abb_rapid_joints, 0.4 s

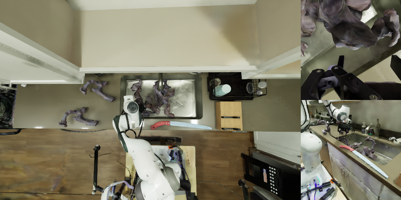R joints 15 -1 16 -134 26 142 -43, 451 322 45, 3 34 -94, -83 53 17, 76. Camera 420 54 1150, 9 6 -99, 5 -100 -6
MoveAbsJ [15.3,-0.7,15.8,-133.5,25.6,142.4,-42.8], vmax, fine, tool0;
g_MoveTo 75.6;

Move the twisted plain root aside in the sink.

MoveAbsJ [17.1,-6.3,8.0,-141.9,33.7,144.7,-64.8], vmax, fine, tool0;
g_MoveTo 75.0;
